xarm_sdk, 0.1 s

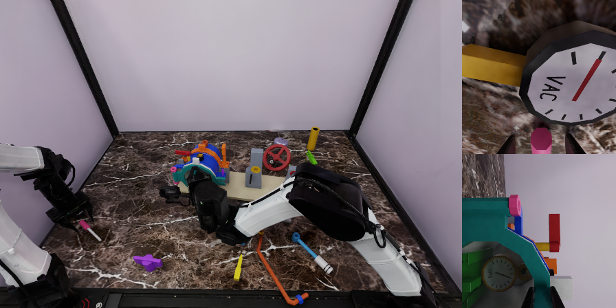R 321 106 148, 94 34 1, 0 -2 100, 13. L 220 463 14, -12 -16 -98, 83 -56 -1, 44. Camera -173 -25 634, 76 3 -65, 2 -100 -2
right.set_servo_cartesian([321.0, 105.8, 147.9, 89.4, -0.8, 110.0])
right.set_gripper_position(115)
left.set_servo_cartesian([220.2, 463.4, 14.3, -179.6, 11.4, 56.0])
left.set_gripper_position(397)

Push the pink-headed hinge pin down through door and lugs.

right.set_servo_cartesian([321.0, 105.9, 147.8, 89.4, -0.9, 110.0])
right.set_gripper_position(0)
left.set_servo_cartesian([220.3, 463.4, 14.1, -179.6, 11.4, 56.0])
left.set_gripper_position(359)
